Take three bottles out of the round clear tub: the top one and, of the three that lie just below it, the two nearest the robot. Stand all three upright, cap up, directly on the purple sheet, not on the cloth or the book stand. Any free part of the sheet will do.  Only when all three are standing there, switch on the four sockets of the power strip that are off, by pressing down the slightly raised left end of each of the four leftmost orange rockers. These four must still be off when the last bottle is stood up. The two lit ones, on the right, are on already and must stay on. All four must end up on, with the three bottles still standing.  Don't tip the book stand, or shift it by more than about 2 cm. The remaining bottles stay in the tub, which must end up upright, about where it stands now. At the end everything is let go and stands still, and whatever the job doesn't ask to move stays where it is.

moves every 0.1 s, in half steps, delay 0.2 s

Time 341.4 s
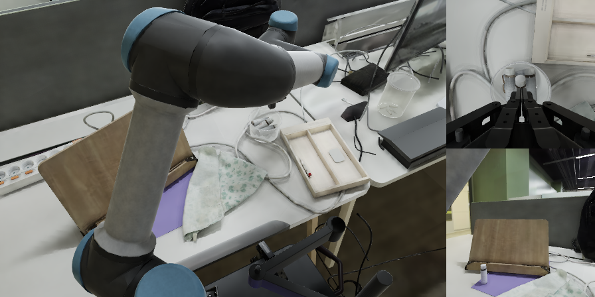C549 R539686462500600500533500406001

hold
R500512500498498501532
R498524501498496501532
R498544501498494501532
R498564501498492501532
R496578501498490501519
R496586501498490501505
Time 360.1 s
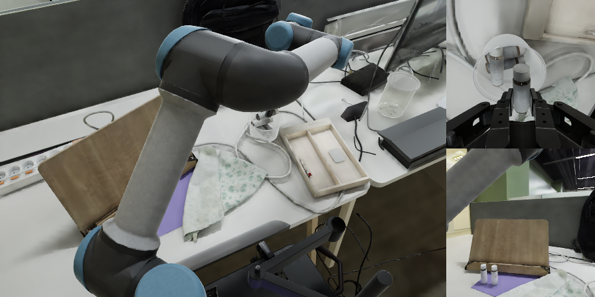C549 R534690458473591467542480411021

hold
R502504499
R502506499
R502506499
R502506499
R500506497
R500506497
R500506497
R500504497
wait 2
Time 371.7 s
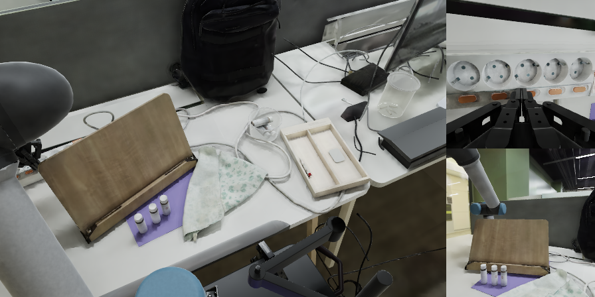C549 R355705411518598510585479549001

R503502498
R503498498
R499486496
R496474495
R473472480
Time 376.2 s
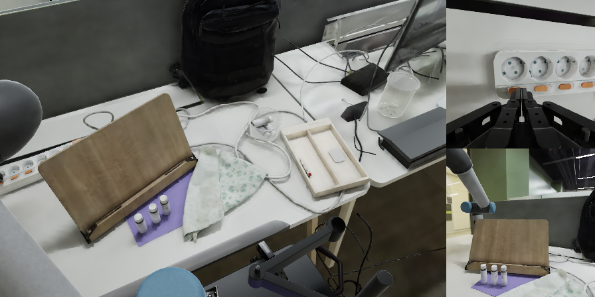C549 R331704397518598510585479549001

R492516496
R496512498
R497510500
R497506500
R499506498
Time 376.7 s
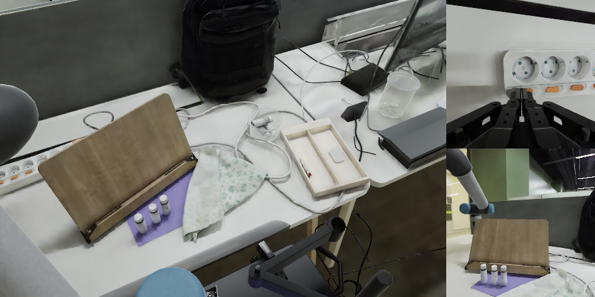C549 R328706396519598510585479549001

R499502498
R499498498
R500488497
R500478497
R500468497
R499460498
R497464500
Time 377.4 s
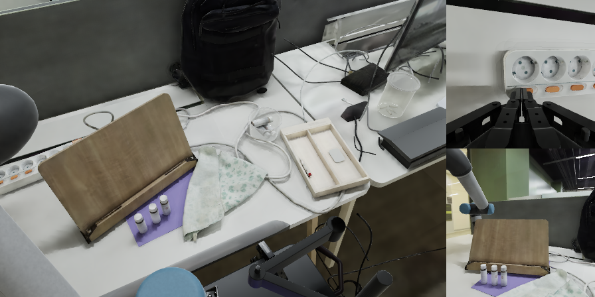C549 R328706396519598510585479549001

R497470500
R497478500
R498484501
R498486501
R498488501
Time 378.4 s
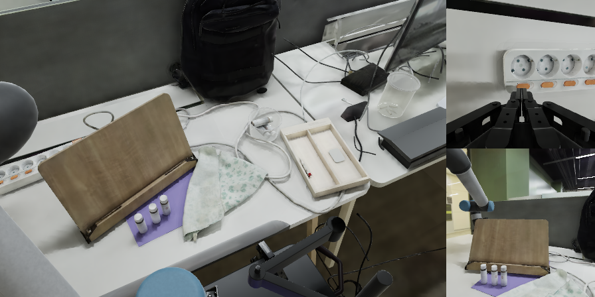C549 R328701395518598510585479549001

hold
hold
hold
R503488500493500500540
R504474502487500500540
R534452519470502500540
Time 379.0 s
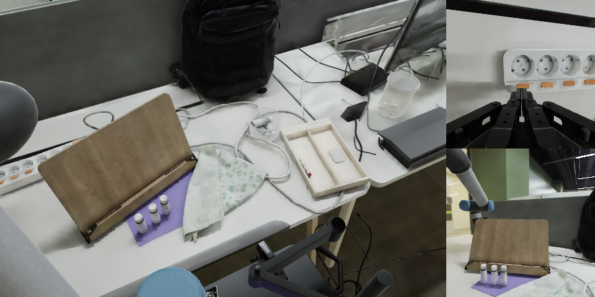C549 R328700395518598510585479549001

R565432536456504501540
R598430557443506501540
R624436572436506501540
R615450566444506502540
R599462555454504502540
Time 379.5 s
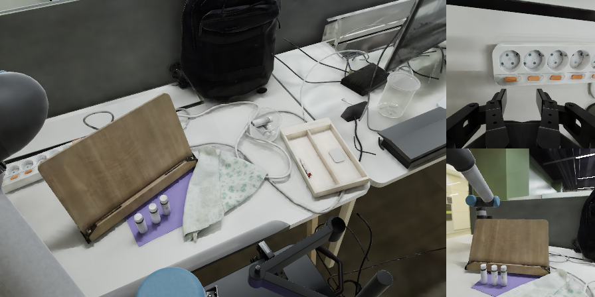C549 R335694399519598494585487551041

R567474539468504501532
R541486524481502502519
R522494513488502501506
R510500507
R505502504
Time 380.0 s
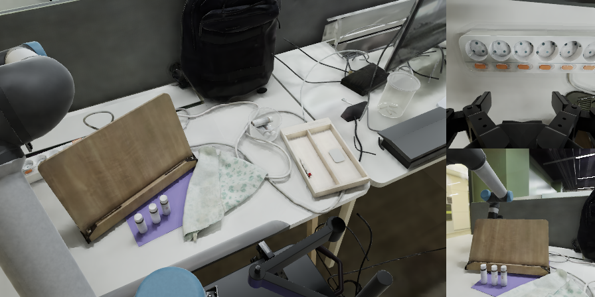C549 R348688406517594472586499550083

R504504502
R502504503
R501504502
hold
hold
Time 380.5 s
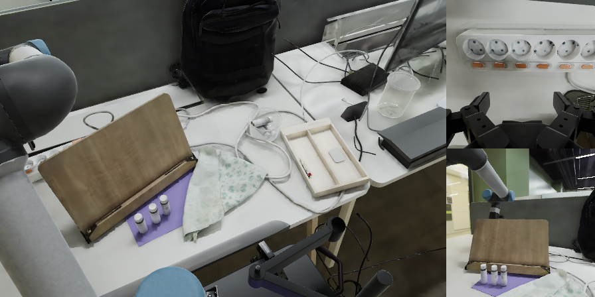C549 R349688407517594470587500550085

hold
hold
hold
hold
hold
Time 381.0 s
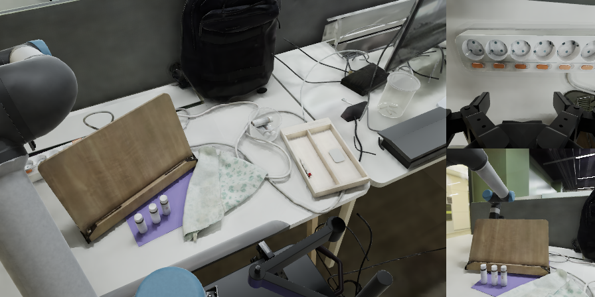C549 R349689407517594470587500550085

hold
hold
hold
hold
hold
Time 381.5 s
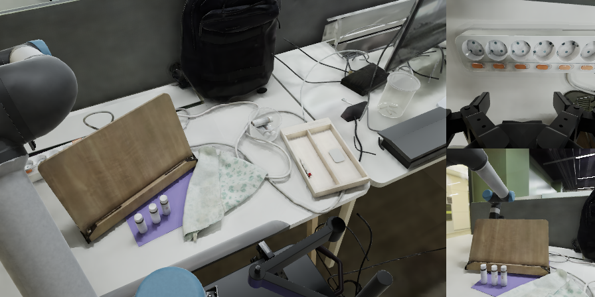C549 R349689407517594470587500550085

hold
hold
hold
hold
hold
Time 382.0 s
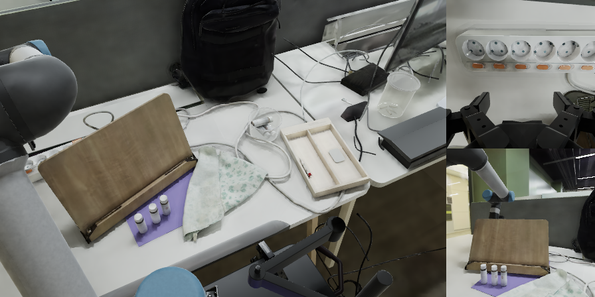C549 R349689407517594470587500550085

done
